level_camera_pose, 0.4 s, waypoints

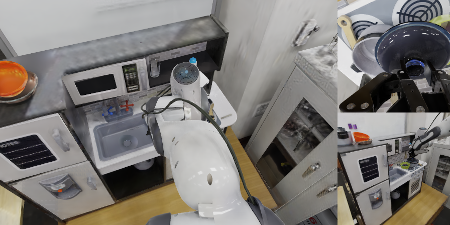R 55 738 604, 3 91 42, -100 1 4, 30. Camera 867, -1 79 61, 100 1 0
R514685401503591542400501504030

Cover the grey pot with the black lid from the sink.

R529689413502591542400500503000
